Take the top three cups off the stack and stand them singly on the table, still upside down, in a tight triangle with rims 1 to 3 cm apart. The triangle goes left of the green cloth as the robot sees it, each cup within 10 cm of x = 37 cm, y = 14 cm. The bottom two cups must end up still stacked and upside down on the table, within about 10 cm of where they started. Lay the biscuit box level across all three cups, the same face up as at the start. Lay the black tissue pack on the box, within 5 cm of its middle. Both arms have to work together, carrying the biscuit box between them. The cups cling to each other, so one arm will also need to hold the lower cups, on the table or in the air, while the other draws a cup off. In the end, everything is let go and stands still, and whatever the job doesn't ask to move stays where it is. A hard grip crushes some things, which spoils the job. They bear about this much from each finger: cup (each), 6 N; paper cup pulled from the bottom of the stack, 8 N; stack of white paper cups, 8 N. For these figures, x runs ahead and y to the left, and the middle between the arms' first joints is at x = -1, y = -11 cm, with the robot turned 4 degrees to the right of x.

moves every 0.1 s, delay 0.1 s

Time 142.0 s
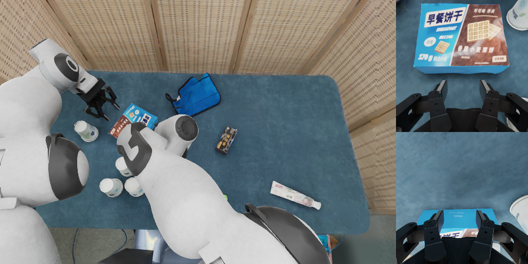C570 R458706321457587523450498413050e515579228 L414706347541587473449497414050e423596263

R491511510503502500500 L511511495502499498500
R493507509503503500500 L510507495
R493506509503503500500 L510507495
R492506510503503500500 L511506495
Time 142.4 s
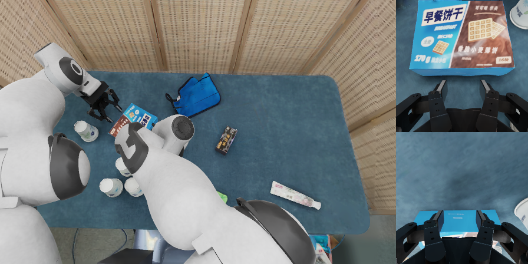C570 R455709323457587523451498413050e513582230 L416709346541587473449498414050e423596263

R491506510502503500500 L512507494
R491506509502503500500 L513506494
R492504508502503500500 L512504494
R493502507502503500500 L511501495502498498500
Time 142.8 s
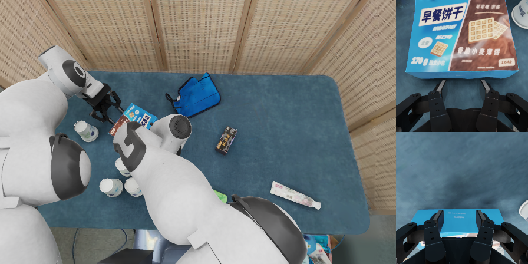C570 R453711325457587523451499413050e512585231 L417711345541587473448498414050e423596263

R494500506502504500500 L509499496502498498500
R494499505501504500500 L509498496502498498500
R493499505501504500500 L509497495502498498500
R493499505501503500500 L510497495502498498500
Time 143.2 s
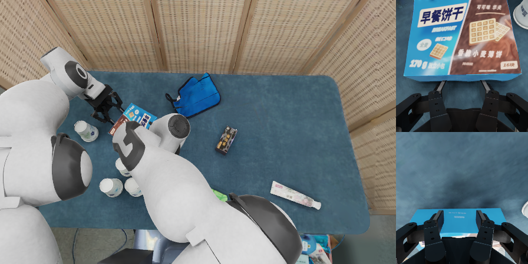C570 R452711326456587523451499413050e511586232 L418712345541587473448498414050e424596264

R493499505501503499500 L510496494502499498500
R493499505501503499500 L511496494502499498500
R493499504501503499500 L511496494502499498500
R493498504502503500500 L511495493501498498500
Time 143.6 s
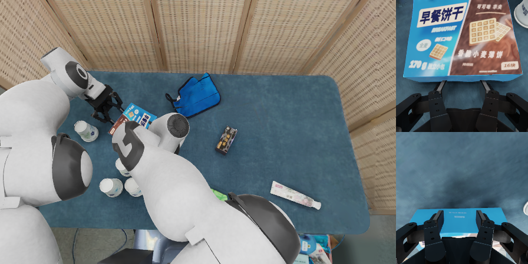C570 R452712326456587523450498413050e511586232 L418712345541587473448498414050e424596263

R493498504502503500500 L512495493501498497500
R492498504502503500500 L512495492501498497500
R493497504502503500500 L512495492
R493497504502503500500 L511496492
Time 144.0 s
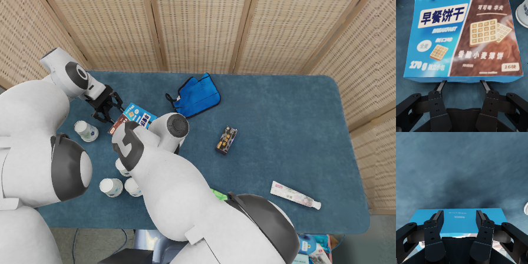C570 R452712326457587523450498413050e511587232 L419712345541587475449499414050e424595263

R492497504502503500500 L511498492
R492497504502503500500 L511499492
R492497504502503500500 L511500492
R492497504502503500500 L511500493
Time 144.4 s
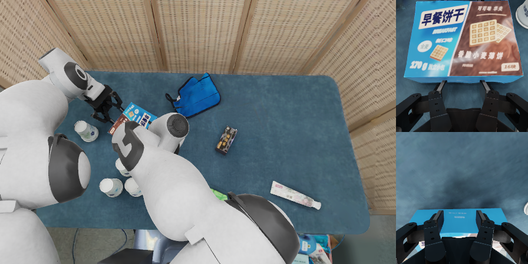C570 R452712326457587523450498413050e511587232 L419711345542588476449500414050e424594262

R492497504502503500500 L511500493
R492497504502503500500 L511500493
R493491505502502500500 L511494492
R493485505502500500500 L510488492498498498500
R494472506502498500500 L509476491498495498500
R493459507501496500500 L508465490498493498500
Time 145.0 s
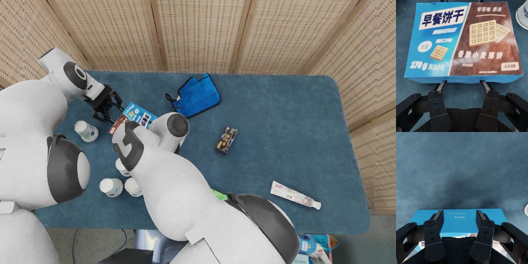C570 R452712327457587523451499413050e511586232 L419710345542588477450501414050e424592261

R492441504501493501500 L506451484497490499500
R491427500500491502500 L505440478497488499500
R491421487500490502500 L505436464496486498500
R493421474500490502500 L507436452496486497500
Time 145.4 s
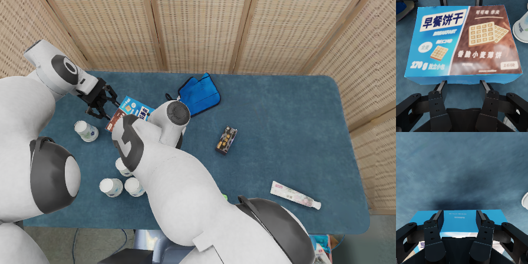C570 R452701330456588520459501409050e514582230 L418697345543588482457502410050e425584256

R493435462499491502500 L509450442496487497500
R494448455499492502500 L511463437496488497500
R495460453499494502500 L512475437496489497500
R495470452500494502500 L512486437496490498500
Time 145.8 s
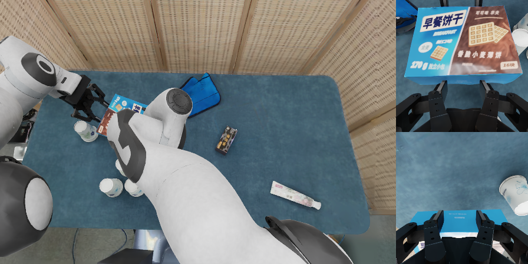C570 R452685323454587515470500405050e520572223 L416682334546588487468503405050e425570243

R495476452501493502500 L512492437496490498500
R494478452501492502500 L511495438497490499500
R493480452501492502500 L510496439497490499500
R492481452501492502500 L509496439497490499500
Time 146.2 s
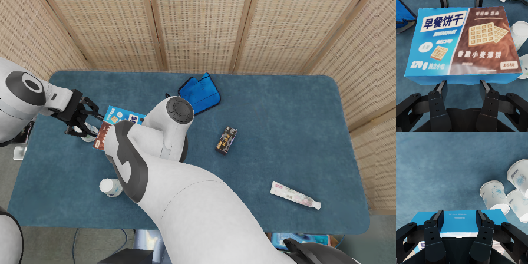C570 R452683311453588510478499403050e523566218 L415679319548587490477502403050e425561231

R491482453501493502500 L509496440497490499500
R491483452501493502500 L509497440498491499500
R491484453502493503500 L508498442498491500500
R491485456502493503500 L508498446498492500500
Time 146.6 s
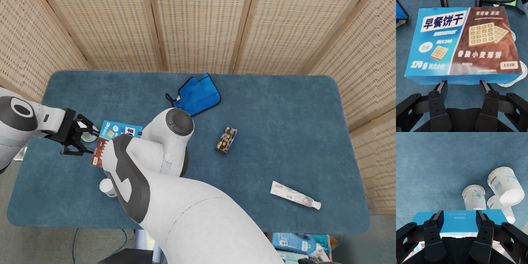C570 R452683300453588505486498401050e526563213 L414679304549587495486502401050e424556218

R491484464502495503500 L508497457498493500500
R490487471502497503500 L507499464498494500500
R490490476502498504500 L506502471498495500500
R489492479502498504500 L505504475498495500500
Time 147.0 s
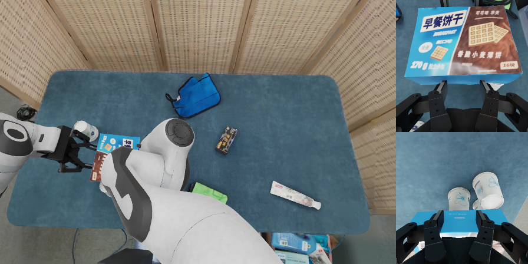C570 R452683291453588501494498400050e529560210 L414680292550587498493502400050e423552208

R489493481502499504500 L505504478497496500500
R489492484503500503500 L504503482497496500500
R489490486503500503500 L504502485498497499500
R488489488503500503500 L504501487498497499500
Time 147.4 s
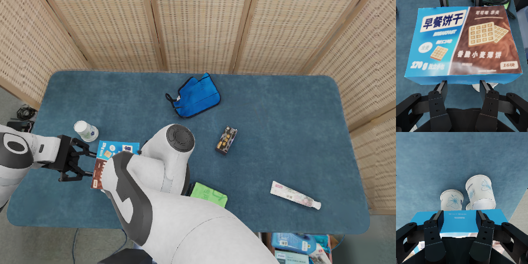C570 R452685286453588499498497400050e529560209 L414683287549587500496502400050e423552204

R488489488503501504500 L503501488498497499500
R488489489503501504500 L503501488498497499500
R489489490503501503500 L504500490498497499500
R489487492503502503500 L504498493
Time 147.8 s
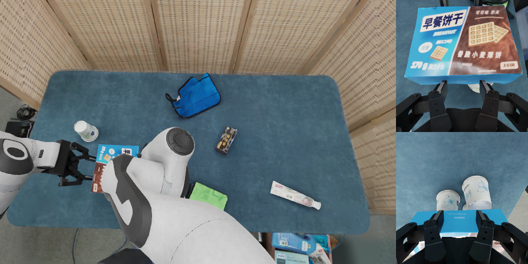C570 R452687284453588498500497400050e529560209 L414684284549587500498501400050e423551203

R489486494503502503500 L504497495
R489486495503502503500 L504496497
R489485496503503503500 L504496498
R489486496503503503500 L504496498
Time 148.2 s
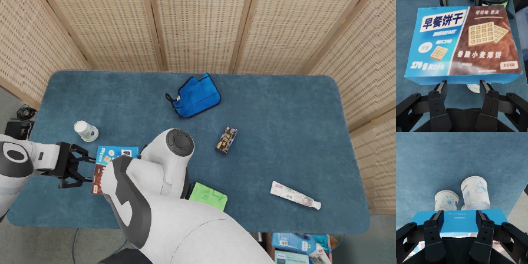C570 R452687284453588497501497400050e529560209 L414684283549587501499501400050e423551202

R489486496503503503500 L504497498
R489486496503503503500 L504497498
R489486495503503503500 L504497498
R489486495503503503500 L504497498
R489486495503503503500 L504497498
R489486496503503503500 L504497498
R489485496503503503500 L504497498
R488487493503503503500 L503500495
R487489490503503503500 L503504492
R487492489503503503500 L503507491
R487493490503503503500 L503509492
R488493492503502503500 L503509494
R488494494502502503500 L503509497
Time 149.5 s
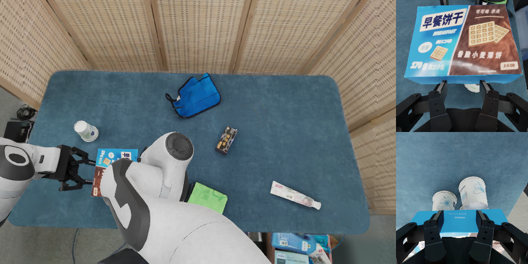C570 R452688282453588498500498400050e528560209 L414686281549587501500501400050e423551202

R488494496502503503500 L503510499
R488496497502503503500 L503511500
R487496497503503503500 L503510501
R487496498503503502500 L503508501
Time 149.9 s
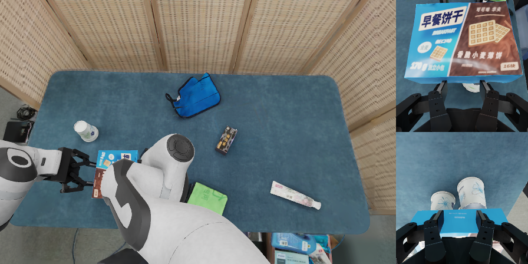C570 R452689281452588497501497400050e528560209 L414688280549587501500501400050e423551203

R488495498503503502500 L503505502
R488494498502503502500 L503503502
R488493499502503502500 L503502503
R488493499502503502500 L503501503
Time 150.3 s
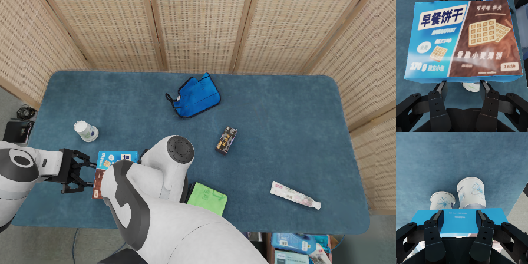C570 R451689281452588498501498400050e528560209 L413690280549587501500501400050e423552204

R488493499502503502500 L503501503
R488493499502503502500 L503501503
R488493499502503502500 L503501503
R488493499502503502500 L503501503
R488493499502503502500 L503501503
R488493499502503502500 L503501503
R488493499502503502500 L503501503
R492493499502503502500 L499501503
R496493499502503502500 L495501503
R502493499502503502500 L489501503
R508493499502503502500 L484501503
R516494499502502502500 L477501503
R523493499502502502500 L471500504
R531477498502502501535 L460489505
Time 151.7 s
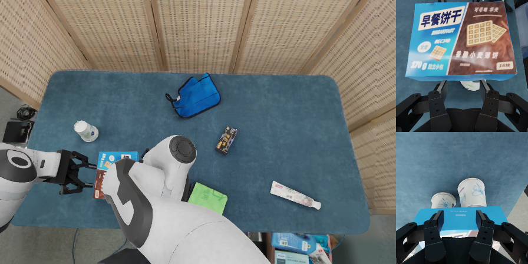C570 R453689282451587498500498400050e529560209 L412690279549587501500501400050e422552204

R537461497502501501535 L450479505
R542456499503495499532 L447469505
R544457499503490497522 L447463504
R541465498503489496513 L454463503
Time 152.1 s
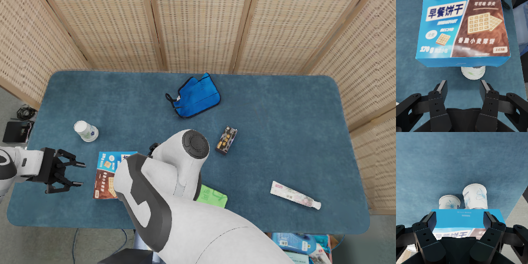C570 R461682285452588500504502400077e535557206 L402685280551586502501501400050e421552204

R542475500503488495500 L459460501
R541484502503487494500 L461457500
R539489504503487494500 L464458499497500501500
R539494508503486494500 L463456498497499502500
